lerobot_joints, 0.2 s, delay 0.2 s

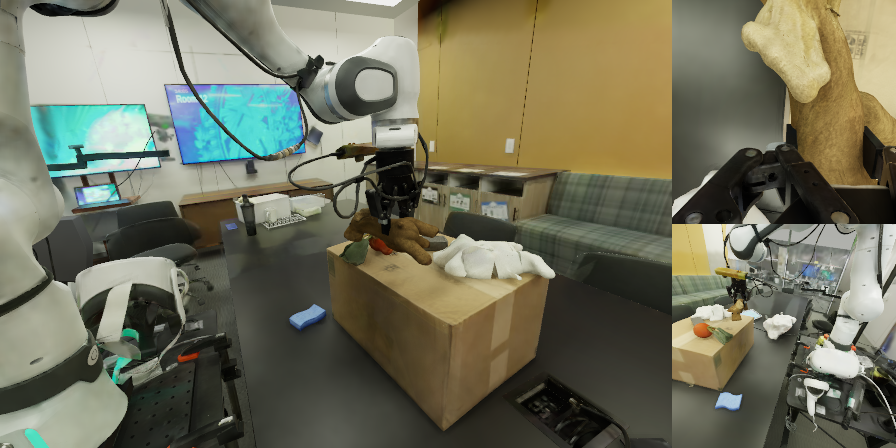R joints 4 11 -1 -113 1 126 81, 598 34 402, 1 3 -100, 98 19 1, 48. Camera 281 -444 596, 34 89 -30, 92 -37 -7
{"j1.pos": 3.8, "j2.pos": 11.4, "j3.pos": -0.9, "j4.pos": -113.1, "j5.pos": 1.3, "j6.pos": 125.5, "j7.pos": 80.5, "grip.pos": 55}

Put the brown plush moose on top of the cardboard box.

{"j1.pos": 2.5, "j2.pos": 21.8, "j3.pos": -3.0, "j4.pos": -103.4, "j5.pos": 1.0, "j6.pos": 125.4, "j7.pos": 85.3, "grip.pos": 9}
